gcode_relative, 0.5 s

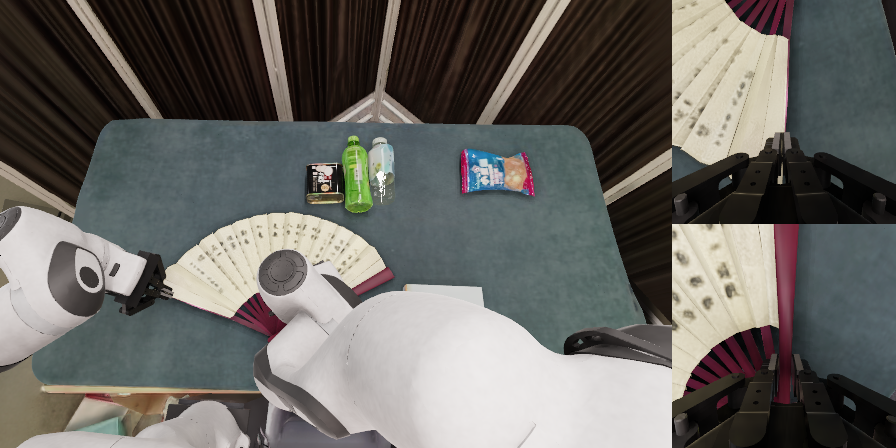R 250 61 47, -5 -3 -100, -83 -55 6, 12. L 276 359 96, -5 -25 -97, -98 21 0, 1. Camera 148 -7 852, 37 2 -93, 6 -100 1

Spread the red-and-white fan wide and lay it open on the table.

T1 G91 G1 X0.5 Y0.9 Z1.1 A0.6 B-0.3 C0.7 S24.0
T2 G91 G1 X1.3 Y3.3 Z7.5 A0.1 B0.2 C-0.1 S0.3
